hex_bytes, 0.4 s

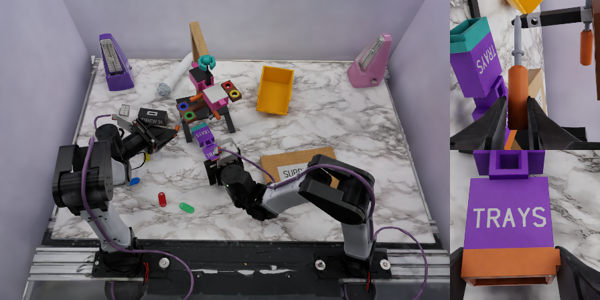R -9 885 472, -40 26 88, 90 -5 42, 55. L -149 824 535, 69 13 72, 25 -97 -6, 12. Camera 936, 1 87 50, 100 -1 0

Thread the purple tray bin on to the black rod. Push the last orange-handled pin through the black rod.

83B96F97582482381C7E6800800800800800800FFF
